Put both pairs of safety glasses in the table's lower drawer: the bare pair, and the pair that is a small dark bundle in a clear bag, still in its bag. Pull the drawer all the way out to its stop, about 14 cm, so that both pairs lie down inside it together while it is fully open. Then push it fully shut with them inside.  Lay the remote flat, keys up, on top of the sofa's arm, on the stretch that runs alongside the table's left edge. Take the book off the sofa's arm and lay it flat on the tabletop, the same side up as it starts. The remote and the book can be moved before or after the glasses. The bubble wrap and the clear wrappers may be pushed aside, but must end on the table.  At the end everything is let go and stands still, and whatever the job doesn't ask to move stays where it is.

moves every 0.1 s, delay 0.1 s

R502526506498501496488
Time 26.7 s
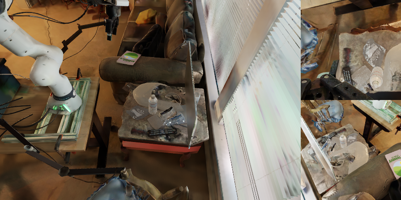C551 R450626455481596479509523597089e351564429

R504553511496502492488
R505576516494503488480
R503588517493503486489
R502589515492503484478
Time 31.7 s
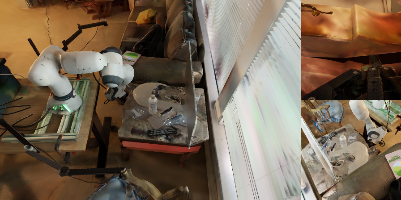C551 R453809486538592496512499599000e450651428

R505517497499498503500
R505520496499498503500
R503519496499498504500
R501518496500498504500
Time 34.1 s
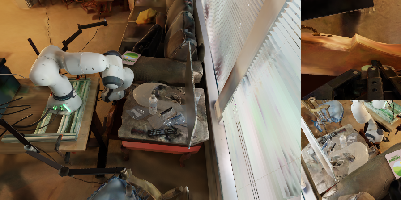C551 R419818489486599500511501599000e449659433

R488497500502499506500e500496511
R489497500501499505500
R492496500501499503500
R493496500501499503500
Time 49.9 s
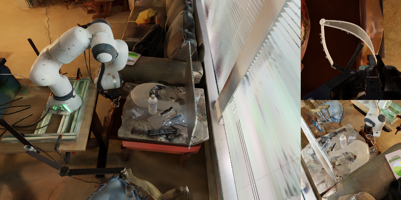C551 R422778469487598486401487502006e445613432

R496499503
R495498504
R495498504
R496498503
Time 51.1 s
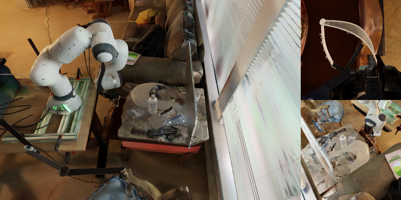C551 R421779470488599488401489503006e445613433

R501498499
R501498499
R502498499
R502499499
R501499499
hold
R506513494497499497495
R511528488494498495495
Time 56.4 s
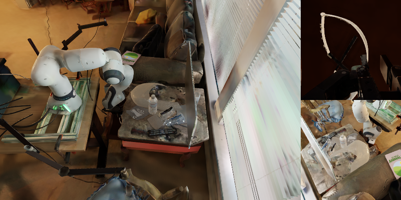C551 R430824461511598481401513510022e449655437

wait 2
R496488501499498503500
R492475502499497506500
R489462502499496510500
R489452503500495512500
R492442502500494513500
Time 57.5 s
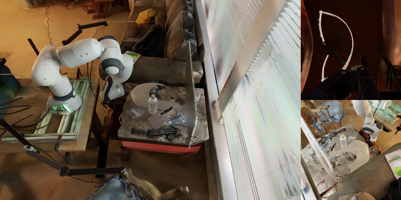C551 R426802463496598481400497503022e449634437

R499410493
R500405495
R501402497501500500500
R513407499502501499500
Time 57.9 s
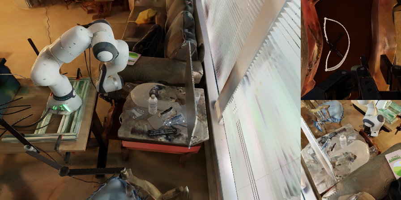C551 R426782462493598481400494503022e445614435

R524412501502501498500
R545427505503502497500
R561440509505503496500
R575453513506503496500
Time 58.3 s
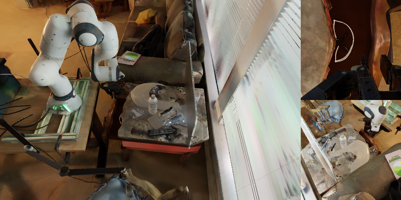C551 R432757463493598482400494506022e430590430

R583462515506504496500
R588468517506504496500
R592471520505504496500
R593472522505503496500
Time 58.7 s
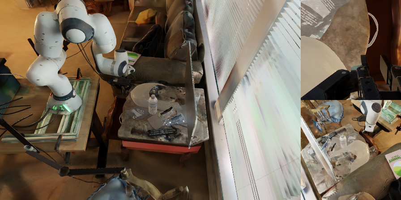C551 R454745465496599487401498511022e424583424

R593472524505503496500
R591475524506506497500
R590478523507508499500
R587484518509513500500
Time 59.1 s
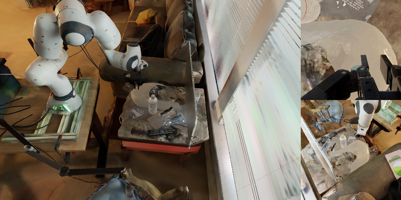C551 R479736469501600490401503516022e425584420

R584488514510518501500e527529492
R579494507511526502512e527531492
R575498501511531503512
R571502494512537504517
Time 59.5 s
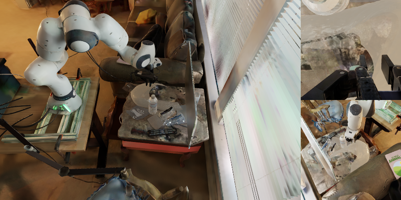C551 R498731471501600497405502532026e429588418

R569505489512543504508
R564508485512544505516
R561510482511543505508
R553512479510536504512
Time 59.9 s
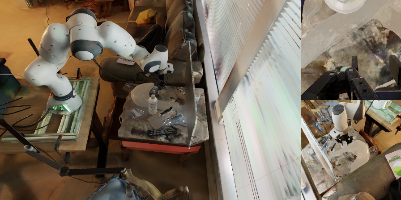C551 R517730465498600509428492569048e434595413

R547514475509530504505
R536518470508520504506
R529520465507513503500
R519523460506504502500
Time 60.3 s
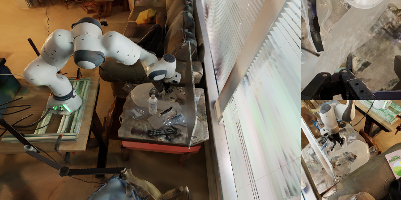C551 R527733455498599517450484585057e438602407

R512526456505497502500
R507527454505492501500
R505527453505489501500
R507519469504492500500
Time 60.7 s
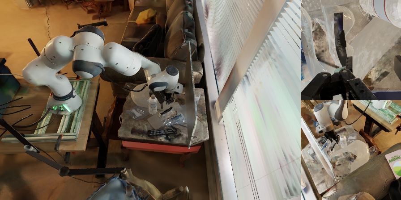C551 R527740441496598520449481584057e438607400

R509512485503495500500
R511505499502497500500
R512501506
R512500506
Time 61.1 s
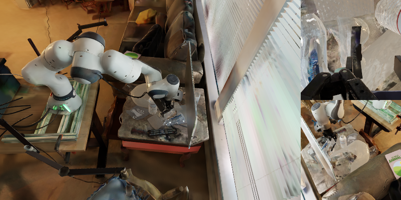C551 R527744434494597522445478581057e438610395

R512501503
R510503502
R507503501
R504503501
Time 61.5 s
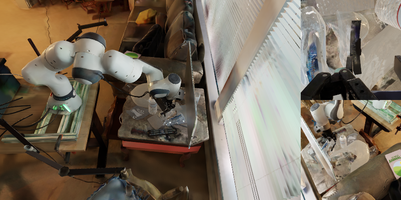C551 R529744435494597522444478580057e439611396

R502502500
hold
hold
R498499498
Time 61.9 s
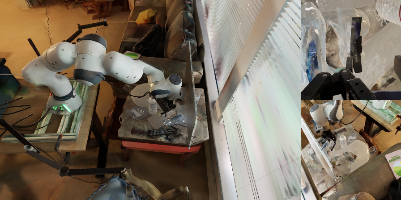C551 R530745435494597523444477580057e440613396

R498499498
R498499498
R498498499
R499498499
R499498499
R499498499
R499498499
R499498499
R499498500
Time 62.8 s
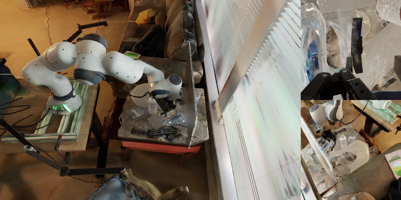C551 R530745435494597523444478580057e440613396

R498499500
R498500500
R497500500
R497500500
R498500500
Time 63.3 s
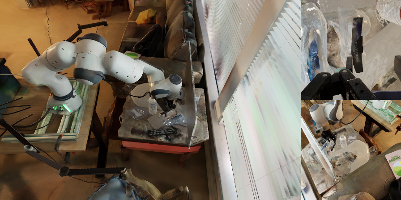C551 R530744435494597523444478580057e439612396

hold
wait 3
R501511500
R503522500
R505532501
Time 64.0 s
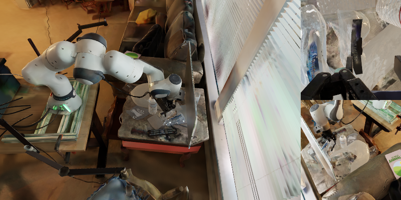C551 R529745434493597522444478580057e440612396

R508540503
R513545505501499498500
R517547505501499497500
R519548505501499497500
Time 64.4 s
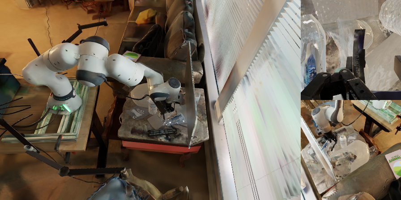C551 R527753434491597522445477580057e441617397

R520548504501499497500
R518544504500499497500
R516541505500499496500
R514536505500499496500
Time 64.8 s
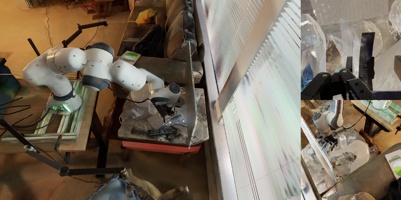C551 R528763435491597523444476580057e444625398

R512532505500499496500
R511527503499499497500
R511523502499499497500
R511519501499499496500
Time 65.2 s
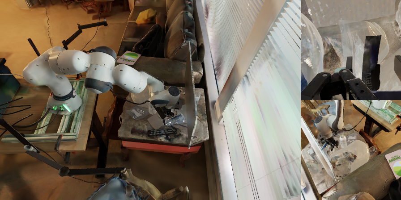C551 R528769436491597523444476579057e446630399

R510516501499499496500
R509514501499499497500
R509513501499499497500
R509513501499499497460
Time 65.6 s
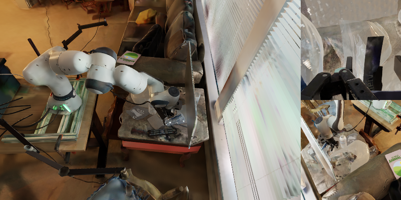C551 R528770437491597523444476579057e446631399

R509513501499499497460
R509513500499499497460
R508512501499500497460
R506510501500500498466
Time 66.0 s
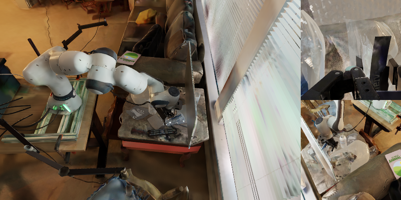C551 R529771436492597522443477579034e446632400

R505510501500501498466
R505510501500501499466
R504510501
R504510501
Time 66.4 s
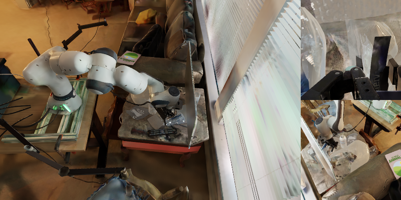C551 R530771436492597522443478579034e446632400

R503510501
R503510501
R503500500
R503489500
R504478499500501498490
R504467499
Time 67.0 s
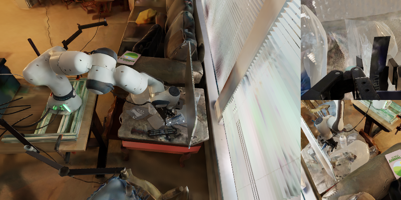C551 R531770436493597522443478579034e446631400

R503456500500501496490
R499450500500501496490
R495446501499501495490
R493445502497502495490
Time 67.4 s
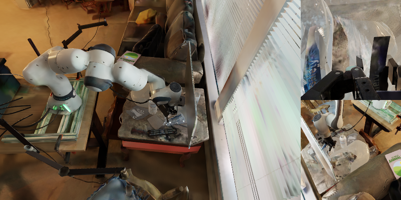C551 R535762436497598522441481579034e445627400

R491445504496502495490
R490444506495502496490
R489444507494502496490
R490444506493502495490
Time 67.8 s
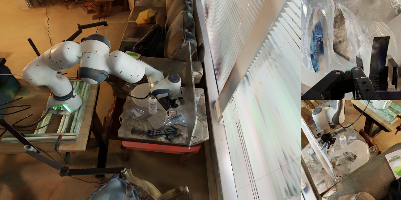C551 R537746438503598519440487579034e442614401

R490445506493502495490
R490445506493503495490
R489460504495503497490
R488475502496502498469
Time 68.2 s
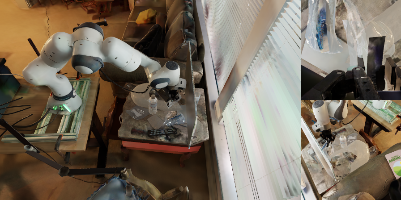C551 R538731440509599513440495580026e437603404

R488489500498502499478
R489497499499502500488
R491499499
R500500500500500500500
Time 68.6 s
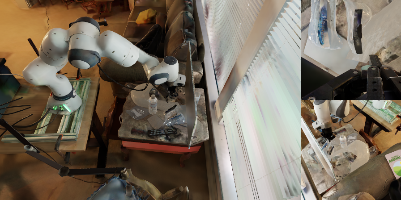C551 R536727440510599511440497580000e435599405

R500500500
hold
hold
R501511498503498500518
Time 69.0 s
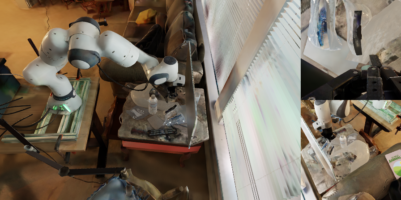C551 R536728440510599511440497580000e435599405

R500523496505496501518
R500535495507494501532
R502543495509493501523
R504545497510493500532
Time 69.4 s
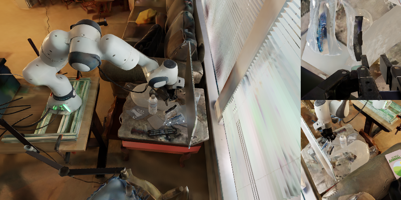C551 R534733438508599513439495579026e436602403

R508545498511493500523
R510542501510494499518
R512540503508495499508
R512539505506496499500
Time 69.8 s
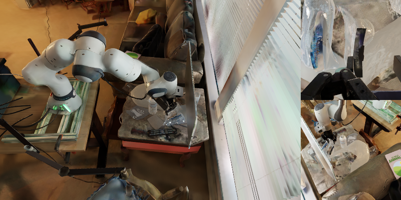C551 R533745436506598520435488575056e439611397

R513538506504497499500
R513538505503498498500
R513540504502498498500
R512541503
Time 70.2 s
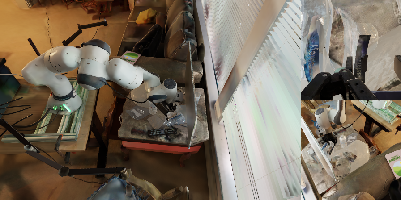C551 R533755437505597524434485574057e442620395

R512542502
R512539503
R512536505
R511531505
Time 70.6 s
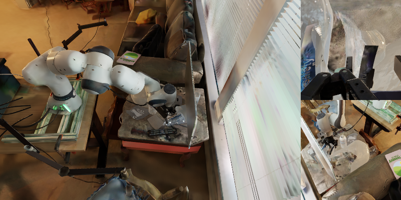C551 R534765437505597525434485573057e444628396

R510527505
R509522503
R508518502
R507514500
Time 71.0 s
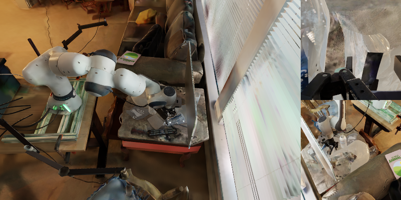C551 R534770439505597525434485573057e446632397

R507512499
R506510499
R506509499
R506509500499498499460
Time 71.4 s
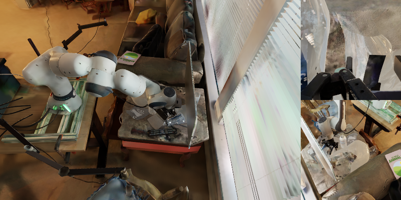C551 R534772439506597525434485573057e446634397

R506508500499498499460
R506508500499498499460
R505508500500499499460
R503508500500499500464
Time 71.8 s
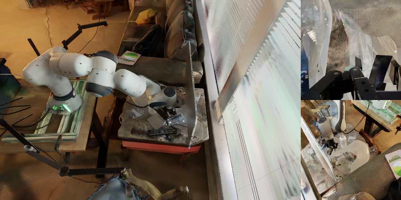C551 R536772439506597525433486573036e446634398

R501508499500500500464
R499507499500500501464
R498507499
R498507499
